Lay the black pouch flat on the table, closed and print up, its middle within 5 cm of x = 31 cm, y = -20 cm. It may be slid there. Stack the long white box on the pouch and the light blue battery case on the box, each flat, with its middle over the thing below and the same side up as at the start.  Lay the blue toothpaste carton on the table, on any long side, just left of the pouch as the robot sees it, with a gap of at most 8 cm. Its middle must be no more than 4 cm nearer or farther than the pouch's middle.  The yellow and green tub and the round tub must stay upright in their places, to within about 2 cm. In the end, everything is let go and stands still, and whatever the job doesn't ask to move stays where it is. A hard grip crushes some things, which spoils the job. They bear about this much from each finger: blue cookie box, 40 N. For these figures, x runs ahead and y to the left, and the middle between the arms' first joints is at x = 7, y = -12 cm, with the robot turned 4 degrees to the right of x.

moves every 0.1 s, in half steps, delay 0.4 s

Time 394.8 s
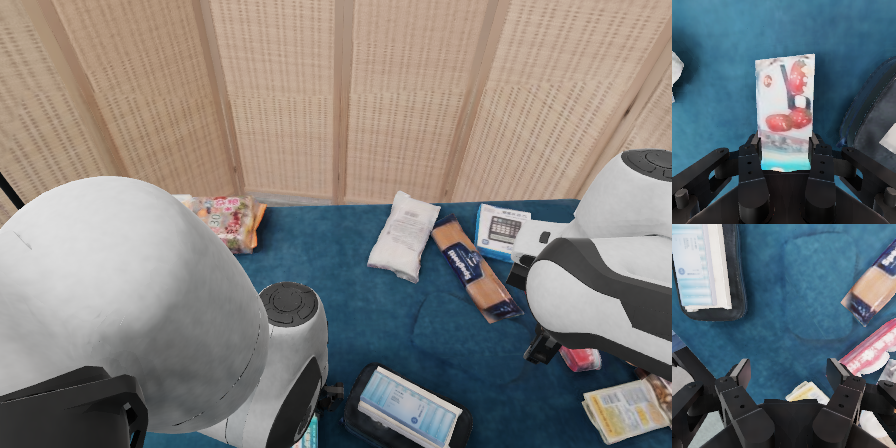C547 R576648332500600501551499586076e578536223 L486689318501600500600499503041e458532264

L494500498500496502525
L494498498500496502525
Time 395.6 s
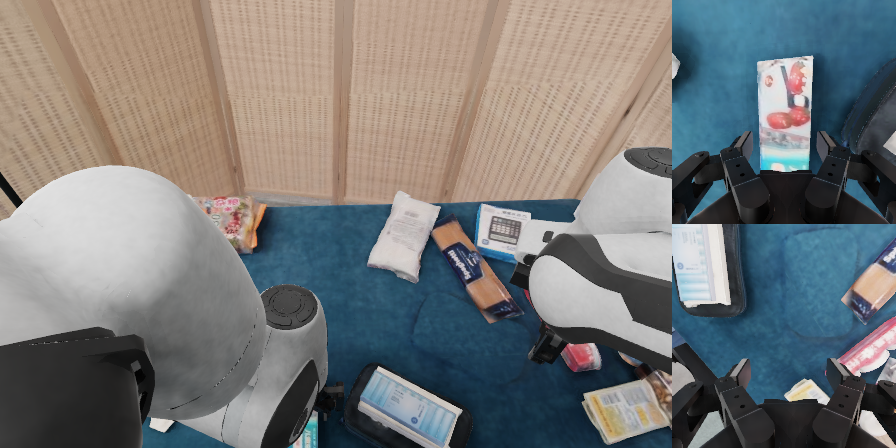C547 R577649332501600500551500586076e578535224 L486689318501600500600499505066e458532265

L488360503510506505500e499534248
L486368501512504505500
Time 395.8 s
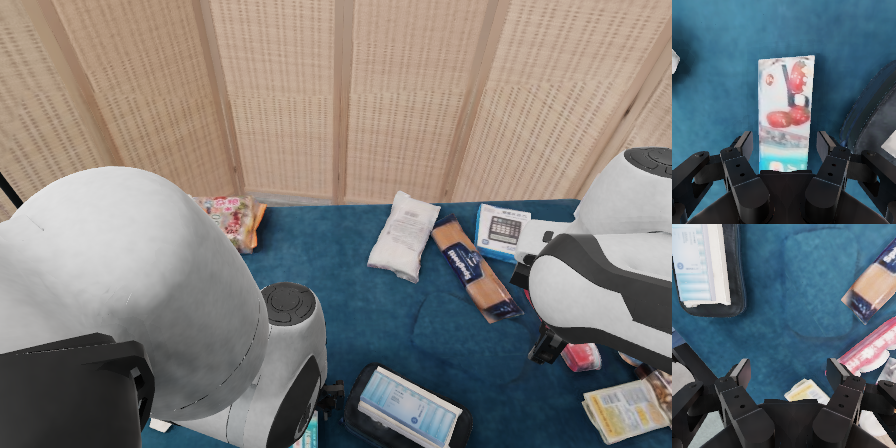C547 R577649332501600500551500586076e578535224 L486688317502600497600498507066e458532262

L486384497510504503500
L490412491508502498500
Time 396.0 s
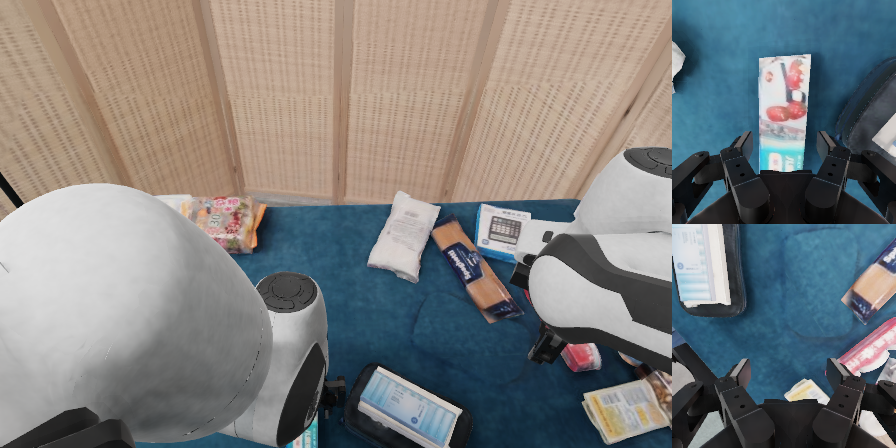C547 R577649332501600500551500586076e578535224 L487682318502600495600499507066e459532252

L495436490504502496500
L497460488
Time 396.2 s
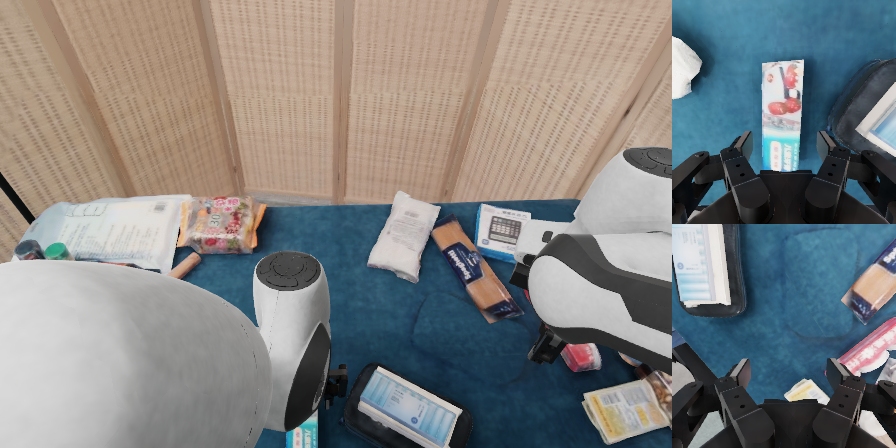C547 R577648332501600500550500586076e578535224 L486673319500600496600500506066e459534238

L499476486
L501484486
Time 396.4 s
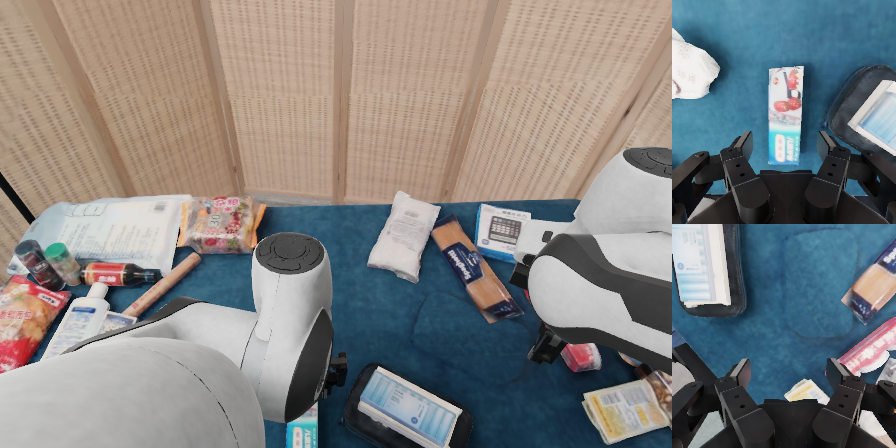C547 R577648332501600500551500586076e578535224 L486666320498600499600502506066e459536228

L501486486
L501486486
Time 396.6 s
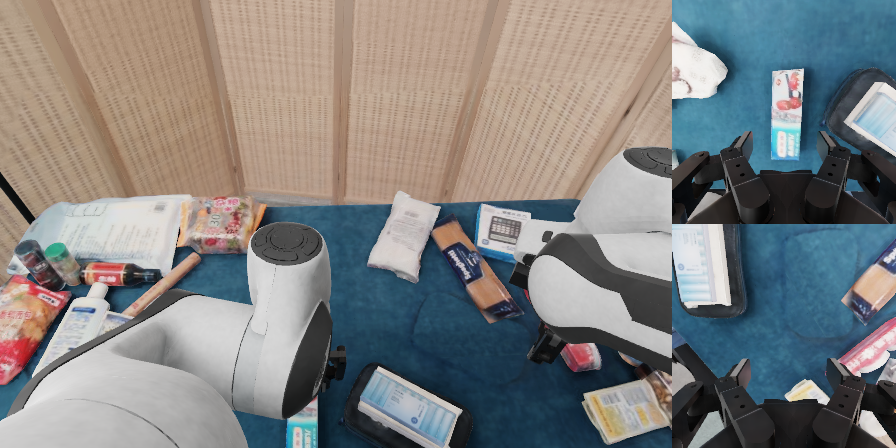C547 R577648332500600500551500586076e578535224 L485663320499600500600501506066e458537224

L501486488
L498488492
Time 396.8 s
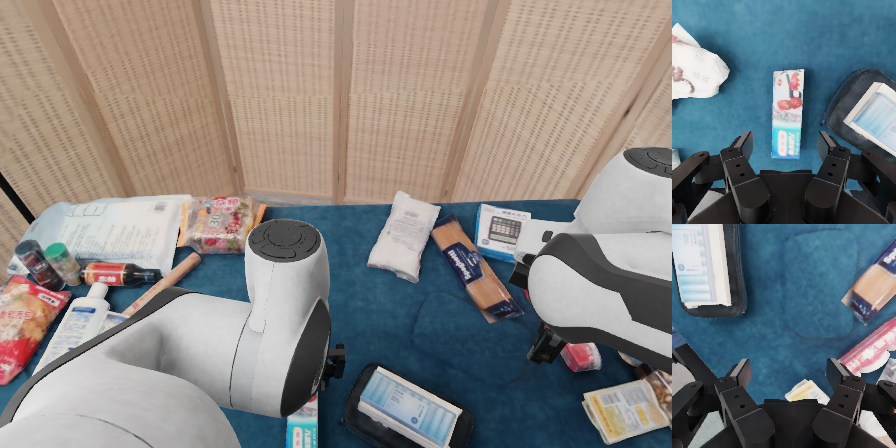C547 R577648332500600500551500586076e578535224 L485663320499600500600501507066e458538223

L496492496
L492498496
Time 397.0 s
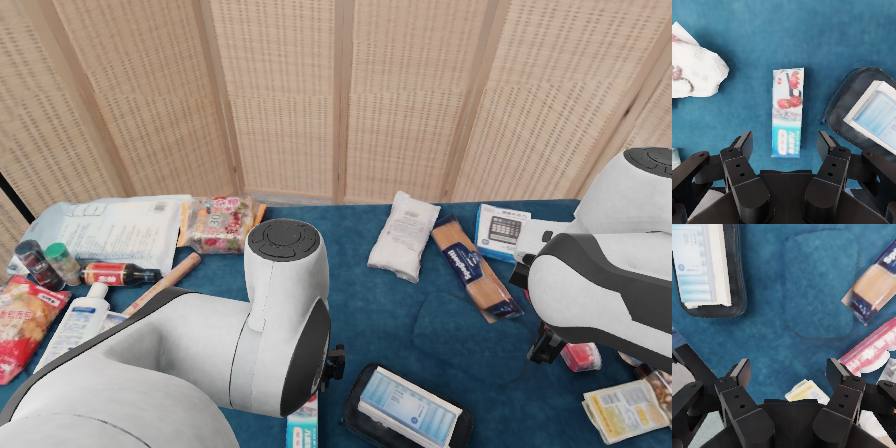C547 R577648332500600500551500586076e578535224 L485663319500600498600501506066e458538223

L492504498
L494506498
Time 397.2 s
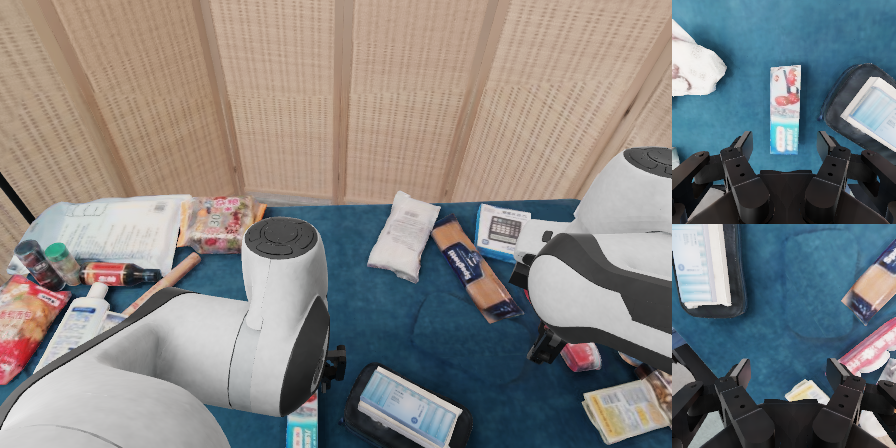C547 R577648332500600500551500586076e578535224 L486661318501600498600499505066e457538221

L498506500
L500504502
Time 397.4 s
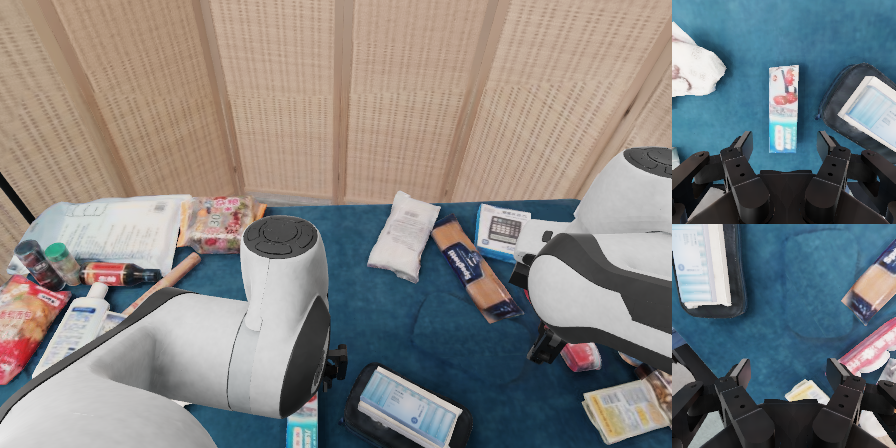C547 R577648332500600500551500586076e578535224 L486660318501600500600499505066e457539219

L502502502
L502502504
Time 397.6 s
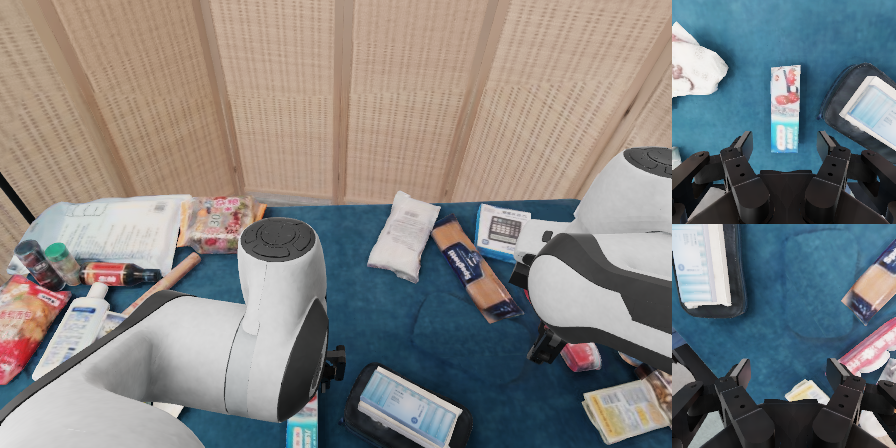C547 R577648332500600500551500586076e578535224 L485661318500600500600500505066e457540218

L502502504
L502502504
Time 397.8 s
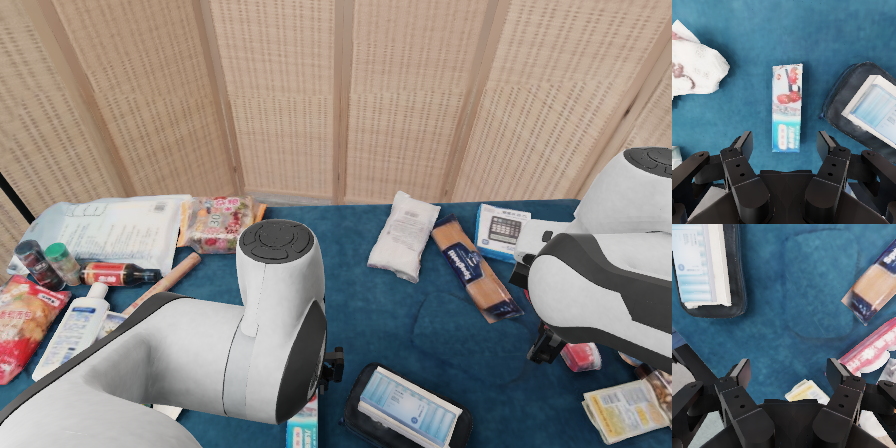C547 R577648332500600500551500586076e578535224 L485661318500600500600500505066e457540218

L502502504
L502502504
L502502502
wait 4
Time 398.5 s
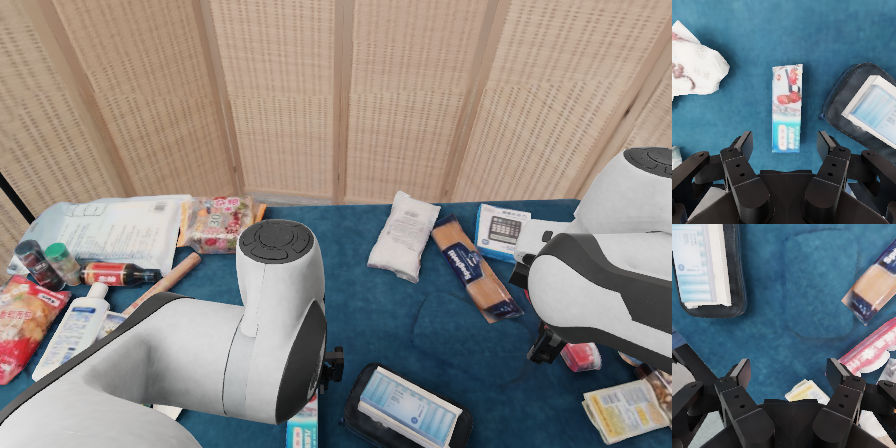C547 R577648332500600500551500586076e578535224 L485661318500600500600500505066e457540218

hold
hold
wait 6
